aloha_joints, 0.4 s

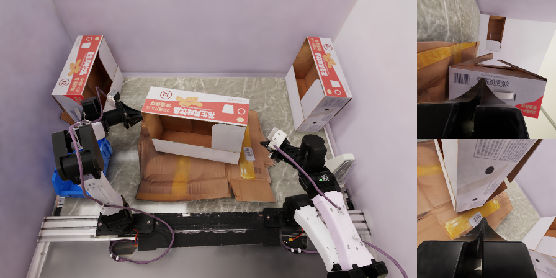R joints 10 29 28 -21 -35 -36, 216 -192 204, 67 68 -29, 73 -55 40, 0. L joints 16 103 52 16 75 -59, 380 239 165, 48 -86 -14, 9 -11 99, 0. Camera -191 45 943, 50 -6 -86, -5 -100 4
[0.274, 1.799, 0.914, 0.282, 1.305, -1.025, 0.00, 0.171, 0.503, 0.493, -0.367, -0.606, -0.620, 0.00]

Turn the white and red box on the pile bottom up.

[0.250, 1.828, 0.907, 0.567, 1.384, -1.262, 0.00, -0.017, 0.734, 0.338, 0.234, -0.973, -0.261, 0.00]
